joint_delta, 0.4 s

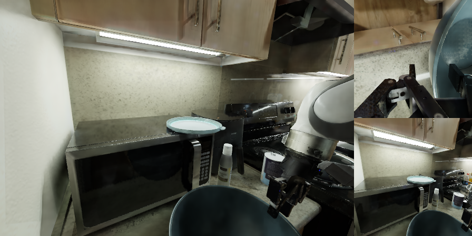R joints 12 -22 -3 -167 27 148 -7, 339 92 125, 4 26 -96, 8 96 27, 50. Camera 180 481 440, 87 -43 -22, -44 -90 3

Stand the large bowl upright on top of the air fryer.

R512537497508516521486460
